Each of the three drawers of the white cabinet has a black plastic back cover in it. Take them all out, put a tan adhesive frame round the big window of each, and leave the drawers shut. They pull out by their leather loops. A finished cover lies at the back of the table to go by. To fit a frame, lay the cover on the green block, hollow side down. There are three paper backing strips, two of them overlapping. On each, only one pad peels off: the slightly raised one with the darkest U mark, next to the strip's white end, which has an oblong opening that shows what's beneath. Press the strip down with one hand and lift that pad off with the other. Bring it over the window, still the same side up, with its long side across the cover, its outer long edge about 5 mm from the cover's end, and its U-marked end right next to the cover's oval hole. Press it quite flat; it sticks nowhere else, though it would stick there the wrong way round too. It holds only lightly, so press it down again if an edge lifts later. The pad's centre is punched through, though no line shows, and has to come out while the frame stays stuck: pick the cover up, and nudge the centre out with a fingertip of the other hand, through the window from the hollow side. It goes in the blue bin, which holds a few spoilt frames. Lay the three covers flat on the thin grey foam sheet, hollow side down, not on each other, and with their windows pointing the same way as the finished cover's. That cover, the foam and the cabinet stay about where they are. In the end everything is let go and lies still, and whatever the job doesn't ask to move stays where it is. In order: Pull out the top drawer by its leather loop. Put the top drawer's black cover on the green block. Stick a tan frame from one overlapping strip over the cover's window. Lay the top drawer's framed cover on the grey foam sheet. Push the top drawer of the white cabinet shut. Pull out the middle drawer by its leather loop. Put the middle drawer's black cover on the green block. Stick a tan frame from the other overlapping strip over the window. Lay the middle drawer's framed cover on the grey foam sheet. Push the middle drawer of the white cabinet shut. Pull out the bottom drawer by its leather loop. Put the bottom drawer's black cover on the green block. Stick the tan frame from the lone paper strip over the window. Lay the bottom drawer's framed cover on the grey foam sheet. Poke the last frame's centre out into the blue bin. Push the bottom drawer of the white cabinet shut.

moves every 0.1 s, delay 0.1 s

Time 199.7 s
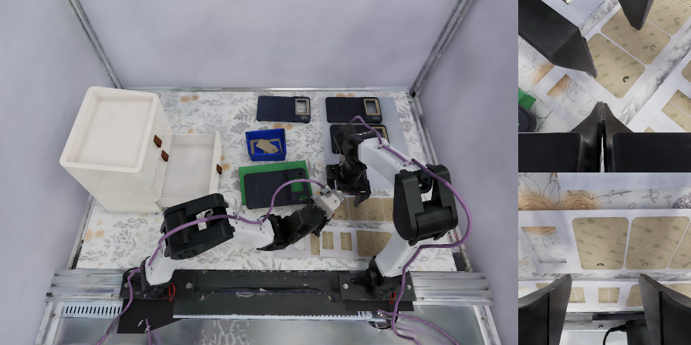C559 R560727357502600498600498497069 L547727349571540558563501422000

R496504502 L502497500
R496502502 L501498500
R496502502
R496502501
R496502501
R497501501
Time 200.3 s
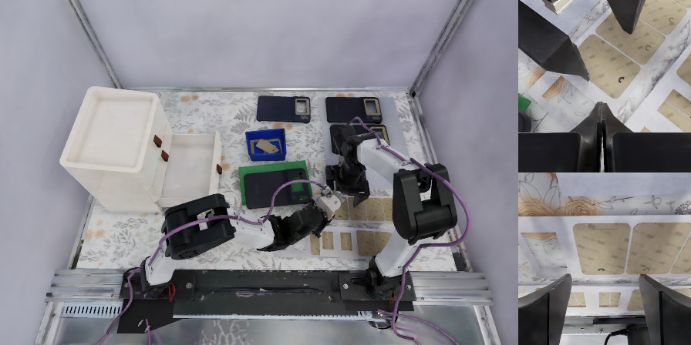C559 R560728358501600499600499497069 L548727349572539557562501421000

R497501500
R498500500
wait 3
R500505501499501501500 L501505501
R500510503 L504510502
R500514503 L504515502
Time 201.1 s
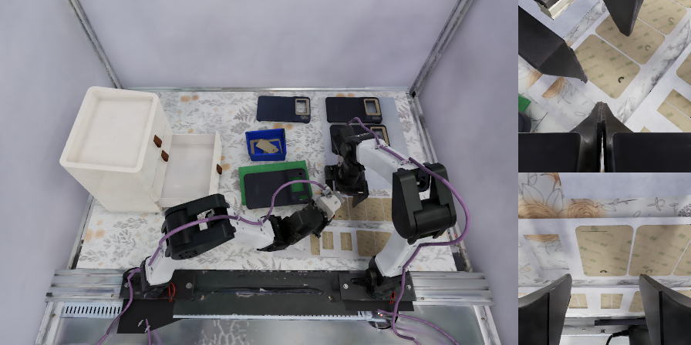C559 R559729358501600499600499496069 L548727349572539557562501421000

R501516502 L504516502
R501515501 L505511502
R501514502 L505508502501500497500
R501510503 L504508502
R501506503 L502508501
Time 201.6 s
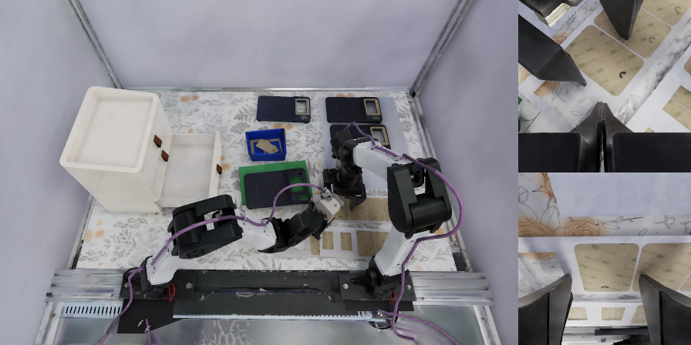C559 R559734358501600497600499496069 L549732349572539557562501421000

R501502502 L500508501
R501502502 L499508501
R501502502 L499508500
R501502502 L499508500
R500502502 L499508500
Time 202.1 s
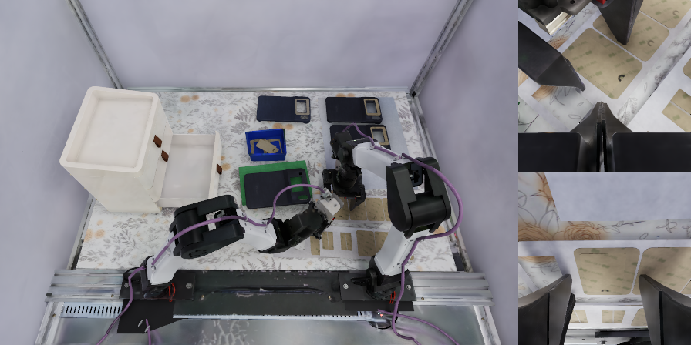C559 R559735358501600497600499496069 L550732349573538557562500421000

R500502502 L498508500
R500502502501501500477 L498507500
R500501502501501500477 L497507500
R499502502501501500482 L497507500
R499502501501500500495 L497507500
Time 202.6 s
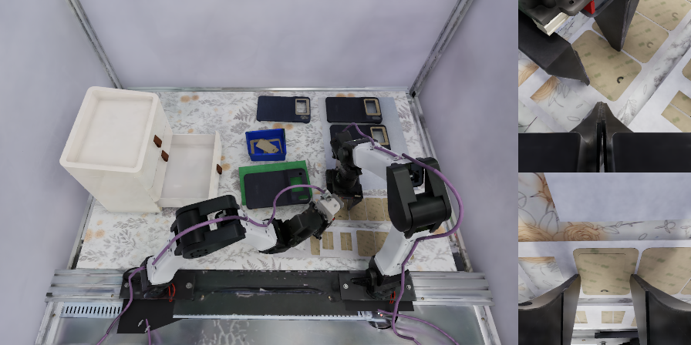C559 R559735358501600498600499496051 L550732349573537557562500421000

R499502501501500500495 L497507500
R499502501501501500495 L497506500
R500498501501501500505 L497506500
R500494501 L497506500
R500490501 L497506500
R499486501 L497506500
R499477501 L497506500
R499469501 L497506500
R499457502 L502499501
R499447502 L506491503
R500455501 L505486503
R501467496 L502483501
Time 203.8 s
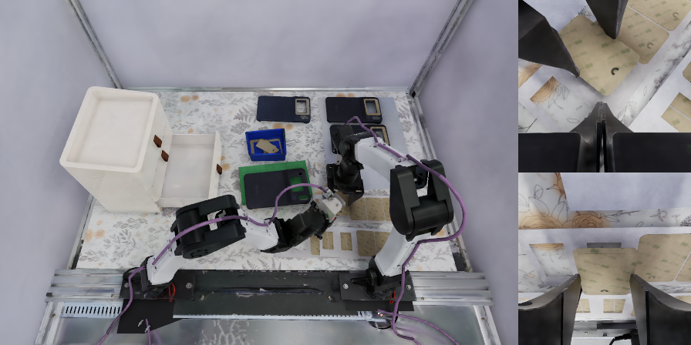C559 R558728360500600500600500496051 L551732349572539557562501422000

R502480491497500500500 L500479500
R502485491496500499500 L499476499
R502485494 L498474499
R502486496 L498471498
R501487497 L498468498501501497500
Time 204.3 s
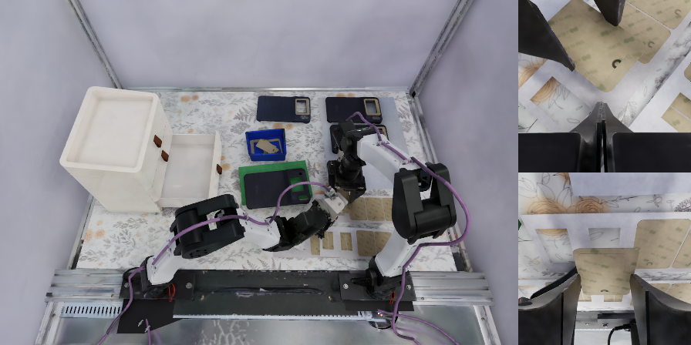C559 R558724359500600499600500496051 L550732349570542557562502422000

R501491497 L499467499501500496500
R501494496 L501467499501501494500
R501496498 L502467500501501493500
L503467501502501493500
L504466500502501492500
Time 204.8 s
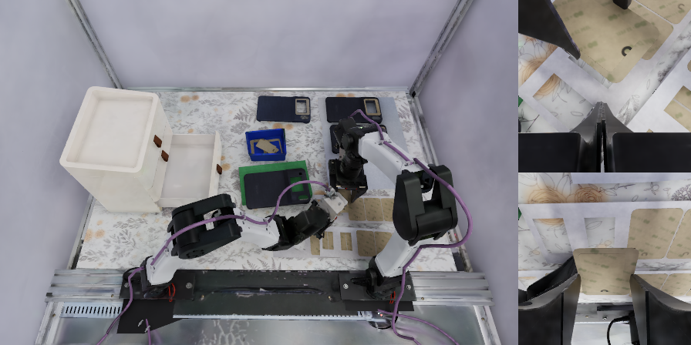C559 R558721358501600498600499496051 L549732349569545557562504422000

R500501502 L504466500502501492500
R500501502 L505467500502500492500
R499501502 L507469501502500491500
R499501502 L507475501502500492500
R499501502 L505486502502500495500
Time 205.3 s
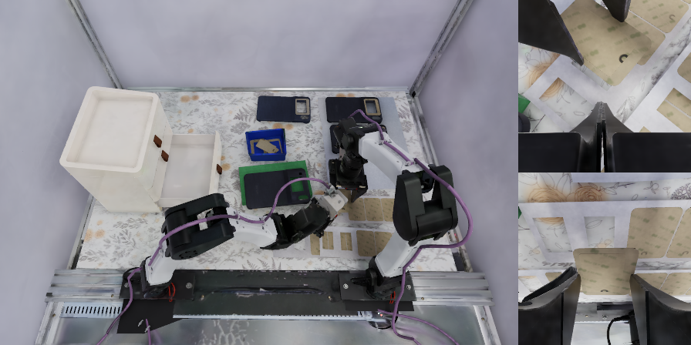C559 R558721358501600498600499496051 L549725349571542556562502421000

L504494501501500497500
L503498501
L502499501
hold
hold
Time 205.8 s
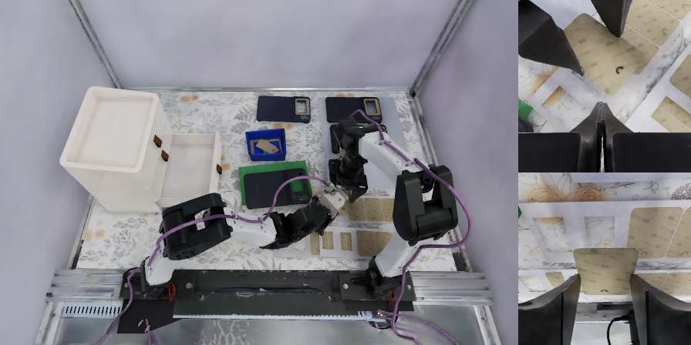C559 R558721358501600498600499496051 L550724349572540557562501421000

hold
L500502500
L500502500
L500502500
L500502500
L500502500
L500502500
L493496500
L486491499
L475481497
L468470495
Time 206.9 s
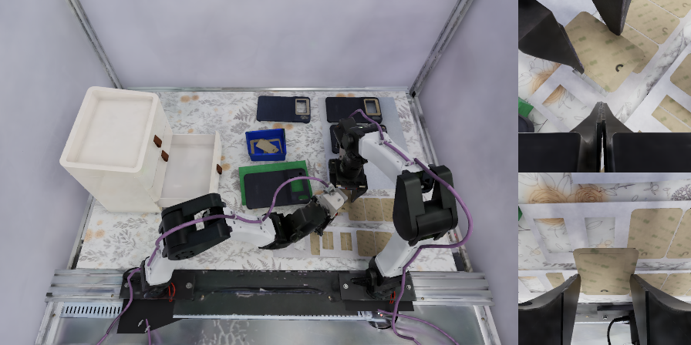C559 R558721358501600498600499495051 L548724348572540557562501421000

L470466496
L468468504
L463477511498500503500
L457486515497500507500
L457490522496501509500
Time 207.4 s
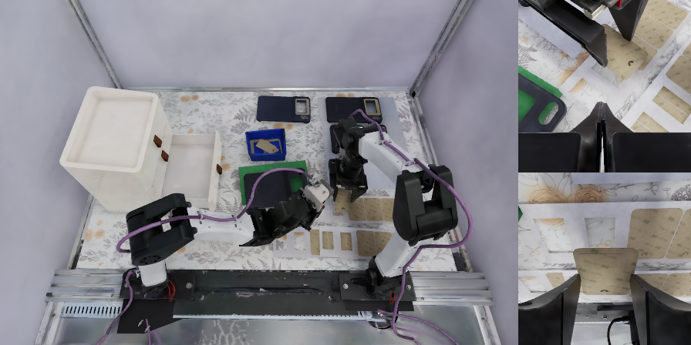C559 R558721358501600498600499495051 L536709350573537558563499422000

L460492524496502510500
L462497527495503512500
L464502529494504513500
L468500529494505512500
L473492531494505510500
